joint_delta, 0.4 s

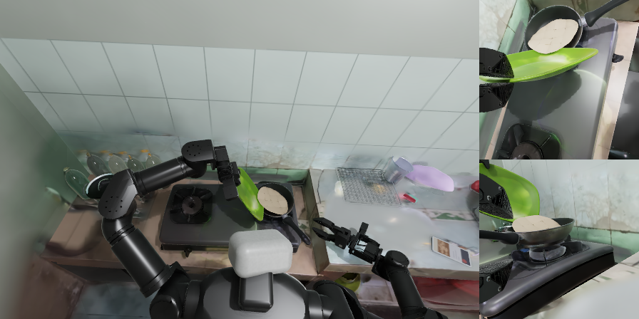R joints 25 -66 -17 -90 -148 59 0, 400 -310 279, 55 78 -30, -28 -17 -95, 59. L joints 47 136 68 -105 18 -15 -75, 455 89 485, 21 -17 -96, -25 94 -22, 4. Camera -89 49 1310, 64 3 -76, 7 -100 3

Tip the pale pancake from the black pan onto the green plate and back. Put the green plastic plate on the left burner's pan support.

R500500500500500500500501 L485445497472495485491496
